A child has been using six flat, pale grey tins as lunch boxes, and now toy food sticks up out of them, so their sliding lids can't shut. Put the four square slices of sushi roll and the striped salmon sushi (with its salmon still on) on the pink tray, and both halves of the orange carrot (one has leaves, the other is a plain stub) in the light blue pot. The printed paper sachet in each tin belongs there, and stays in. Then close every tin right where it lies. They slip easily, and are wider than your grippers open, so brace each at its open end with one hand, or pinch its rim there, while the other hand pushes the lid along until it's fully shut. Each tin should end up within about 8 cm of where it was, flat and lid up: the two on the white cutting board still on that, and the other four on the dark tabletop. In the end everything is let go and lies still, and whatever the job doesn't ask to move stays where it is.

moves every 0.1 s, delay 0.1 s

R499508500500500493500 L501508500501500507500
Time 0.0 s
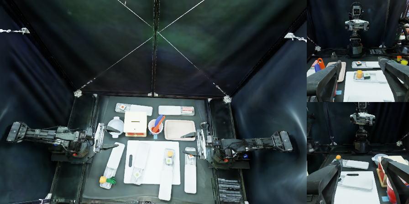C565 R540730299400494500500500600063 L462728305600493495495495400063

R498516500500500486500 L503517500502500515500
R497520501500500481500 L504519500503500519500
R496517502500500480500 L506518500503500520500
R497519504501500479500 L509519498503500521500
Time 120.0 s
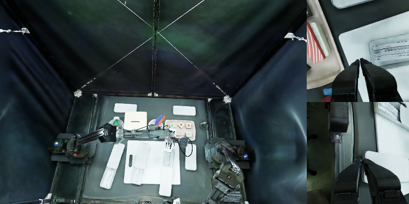C565 R519796230438567541503450587000 L537798312526596492472500404000

hold
R499506499 L500509494
R498512497 L500517488
R499516496 L500523487
R499518498501500501500 L500525487
R500516499 L500523489
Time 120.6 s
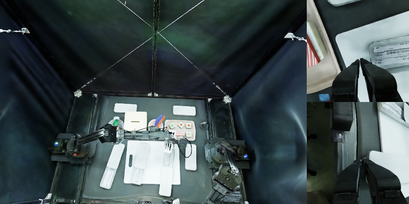C565 R518801229438566542504450586000 L537805311526596492472500404000

R500513499 L500520494
R500506501 L500512495
R500502504 L500506496
R502499513500501498500 L500501495
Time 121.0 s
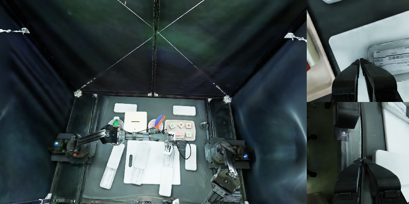C565 R518804229437566542504450586000 L537809310527596492472500404000

R503498520 L499499495
R504497532499502497500 L499497495
R503495541499503497500 L499494496
R503495546499503496500 L499495496
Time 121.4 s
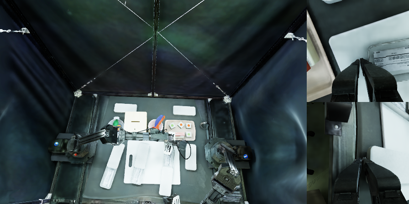C565 R520805236439568542502449586000 L537809310527596492472500404000

R505497548499504496500 L499496495
R505497549500504496500 L499496496
R505498547500504497500 L500495496
R503498535500503498500 L500496496
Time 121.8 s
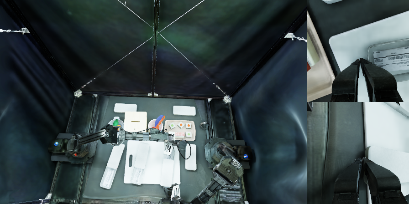C565 R522805248443570543503450586000 L537809310527596492472500404000

R503498530500503498500 L499496496
R503498527500502498500 L501494496
R503499527500502498500 L501495497
R503499524500502498500 L502496496
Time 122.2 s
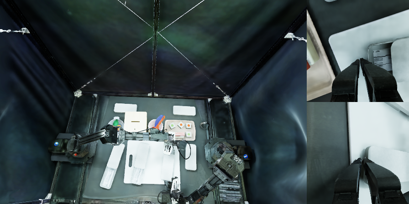C565 R523805257445572543503450587000 L537809310526596493473500404000

R503499521 L502496497
R503499516 L502496496
R503499514 L502496496
R503499514500501498500 L502496496
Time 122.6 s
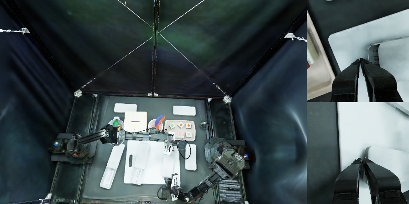C565 R524805261446572543503450587000 L536809310525596493473500404000

R503499516 L502497497
R503499517501502498500 L502496498
R503500517501502498500 L502497499
R503500513
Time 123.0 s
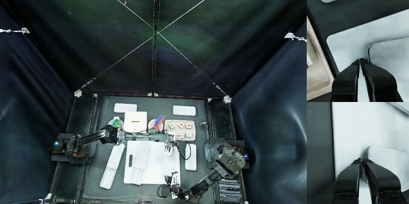C565 R524805263447573543503450587000 L537809309526596492472500404000

R502500512
R502500511
R502500511
R502500511
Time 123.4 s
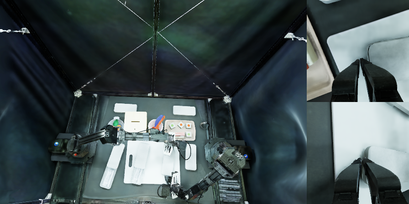C565 R524805263447573543502451587000 L537808309526596493472500404000

R502501511
R501500509 L499501498
R501500506 L499502496
R501500505 L499502496
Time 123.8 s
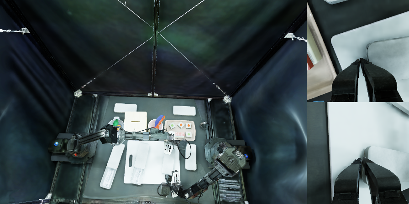C565 R524805265448573543503450587000 L537807311527596493473501404000

R500500503 L498503496
R500501503 L499503495
R500501503 L499502495
R500501503 L501497507
R500500503 L503492519
R499493496 L502479518
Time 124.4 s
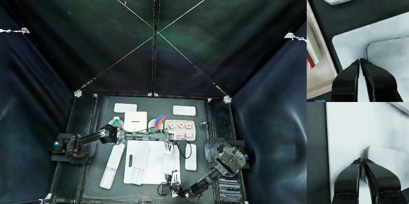C565 R524805266448573544504450587000 L538805311527596492472500404000

R498485485500501500500 L499472516
R498485479 L497478517
R501482480495502502500 L491473511503499499500
R503480482493504502500 L485468506504500498500
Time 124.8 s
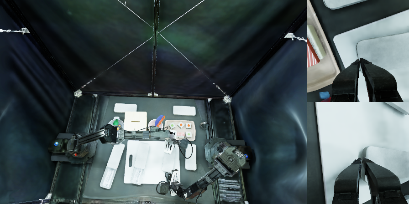C565 R525802267452574548507449585000 L537797310526596491470499404000

R504478485493505502500 L480469502504501499500
R505485488492507503500 L476474496504502499500
R505493490492508503500 L473479494504502499500
R506498492491509503500 L471480495505502499500
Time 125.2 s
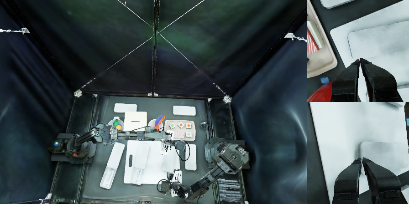C565 R527798267456576548516453587000 L531787306527596493467502406000

R503498493494506502500 L480488501504501499500
R503500495494507503500 L480490500504501499500
R505503497493509503500 L475490498504501500500
R506504499492511503500 L472486496505501499500
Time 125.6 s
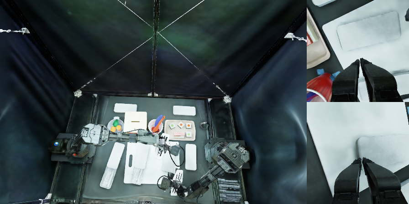C565 R529798269461578549529460587000 L521780299530595495463507408000

R504503501491512503500 L471487490505503499500
R504504502491512503500 L470489490505503499500
R503504501492510503500 L473494493505502500500
R499502503492511504500 L473496492505502499500
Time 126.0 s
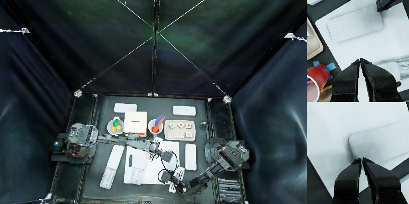C565 R531800272467581548543468584000 L512773292532595497458511410000

R498501505491514505500 L472498491506503499500
R497500503493511504500 L478500494505502500500
R494498506493512505500 L478504492506503500500
R491496509491514506500 L476507490506503499500
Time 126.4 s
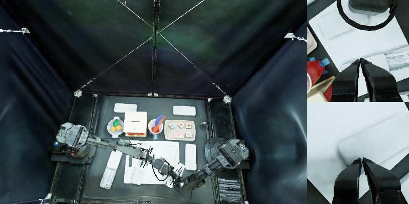C565 R531800277472583547558476578000 L503769285535594499454516413000

R492497505493509505500 L482508496505501500500
R489495509493511505500 L483511493506502500500
R486494511492513506500 L480514491507502500500
R479491518491517507500 L479517485507504499500
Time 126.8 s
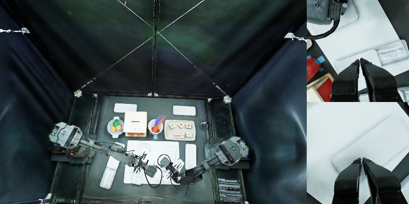C565 R529800283476586546571484568000 L495769278537593501451521415000

R472489521491518509500 L478521481507505499500
R469490521491517509500 L482524483508504499500
R467491520492516510500 L486525484508504499500
R474494512494511508500 L492521493506502500500
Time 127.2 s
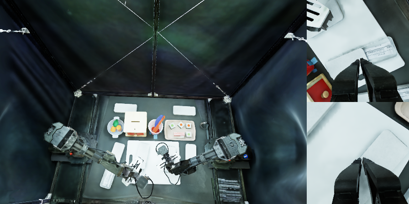C565 R521796296480588543588497547000 L486773267541591504446528421000

R473496512495510507500 L494523493506502500500
R471497513494511507500 L495526493507501500500
R472497513495510507500 L495527493507502500500
R470497517496511507500 L494531491508503501500
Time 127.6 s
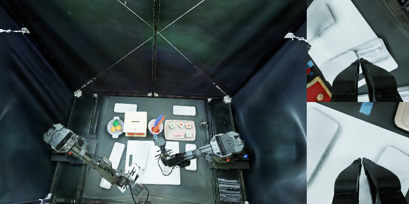C565 R515795304480589542594505534000 L483776261544590505444532423000

R467498518496511508500 L496533490508502501500
R468497517496510508500 L497532492507502501500
R467498519496511508500 L498532490507502500500
R466498518497511508500 L499533492508502500500
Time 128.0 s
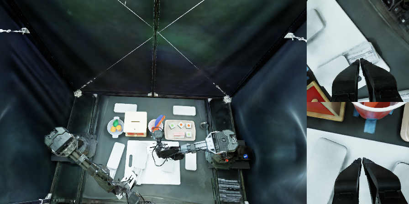C565 R508795313481589542597512519000 L481781253546588506442536427000

R468499516497510508500 L499533493508502500500
R474498509498506506500 L501528498507502501500
R477501505498504505500 L502527501506501501500
R478502503499503505500 L503527503505500501500
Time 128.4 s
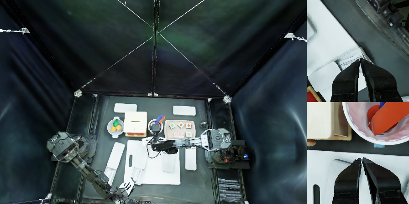C565 R501795322481589542598518505000 L479787247548587508440539431000

R480504501499502505500 L503526504505500501500
R482503501499502505500 L503525505505500501500
R482501499499501505500 L503523506505499501500
R483501498500500504500 L503522507505499501500
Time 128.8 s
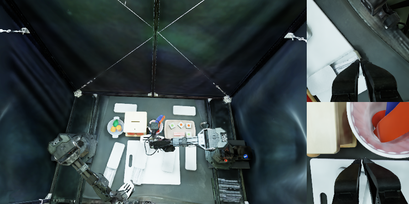C565 R498797325481589542598521499000 L478791244549587508439541432000

R483500497500500504500 L504521507505500501500
R484501497500500504500 L504520507505500501500
R484500497500500504500 L504521508505499501500
R485499496500499503500 L504518509504499501500
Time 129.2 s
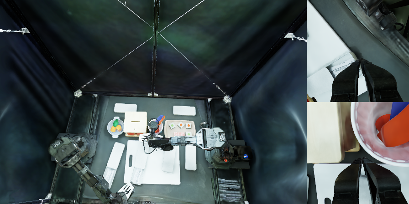C565 R496798328481589542597523496000 L478794243549587509439542433000

R486498493500498503500 L505515510504499501500
R488498492500498503500 L505514511504499501500
R489497491500498503500 L505513512504499501500
R489497491500498503500 L505513511504499501500
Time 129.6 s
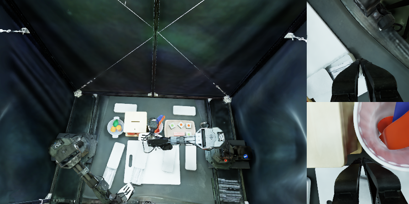C565 R495798328481589542597524494000 L478795242550586509439542433000

R489497491500497502500 L505514512504498502500
R492498493 L504510510503498501500
R495499493 L504505509
R497499494 L503502506
